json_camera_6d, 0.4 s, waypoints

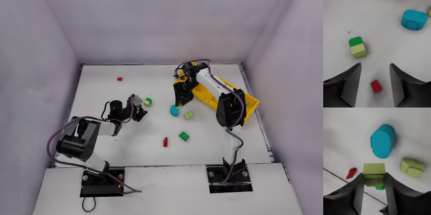R 97 -21 983, -43 50 75, 85 -4 52, 31. L -105 6 991, 71 -39 58, 65 67 -35, 50. Camera 931, 1 -51 -86
{"right": {"position": [0.097, -0.021, 0.983], "rotation": [-0.296, -0.863, 0.409, 0.852, -0.044, 0.522], "gripper": 0.031}, "left": {"position": [-0.105, 0.006, 0.991], "rotation": [0.255, -0.628, -0.735, 0.652, 0.673, -0.349], "gripper": 0.050}}

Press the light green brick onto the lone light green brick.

{"right": {"position": [0.163, -0.001, 0.989], "rotation": [-0.289, -0.846, 0.448, 0.952, -0.206, 0.225], "gripper": 0.000}, "left": {"position": [-0.127, 0.005, 1.001], "rotation": [0.269, -0.793, -0.547, 0.837, 0.473, -0.274], "gripper": 0.050}}
